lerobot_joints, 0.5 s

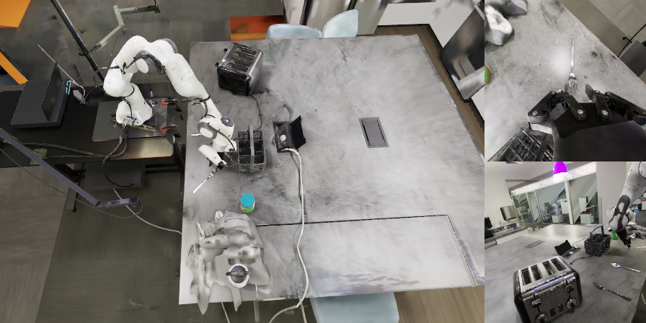R joints -12 41 -26 -108 -10 141 -69, 446 -418 51, -29 -27 -92, -68 73 0, 49. Camera 551 -1101 1447, 4 45 -89, 100 -9 0
{"j1.pos": -12.2, "j2.pos": 41.4, "j3.pos": -26.1, "j4.pos": -108.2, "j5.pos": -9.9, "j6.pos": 141.0, "j7.pos": -69.1, "grip.pos": 56}

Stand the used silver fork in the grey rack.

{"j1.pos": -12.4, "j2.pos": 40.8, "j3.pos": -26.5, "j4.pos": -107.6, "j5.pos": -10.9, "j6.pos": 139.7, "j7.pos": -69.2, "grip.pos": 56}
